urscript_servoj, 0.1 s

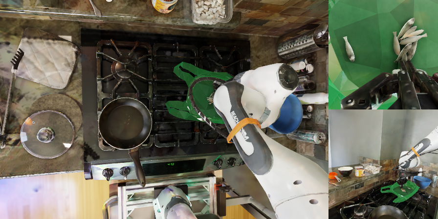R joints -20 12 1 -125 0 138 4, 526 -178 73, 0 0 -100, 41 91 0, 7. Camera 452 209 770, -1 -21 -98, 0 -98 21
servoj([-0.3465, 0.2064, 0.0196, -2.1884, 0.0080, 2.4060, 0.0770])
rq_move(236)

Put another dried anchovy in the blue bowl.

servoj([-0.3487, 0.1903, 0.0196, -2.1771, 0.0113, 2.3715, 0.0737])
rq_move(255)
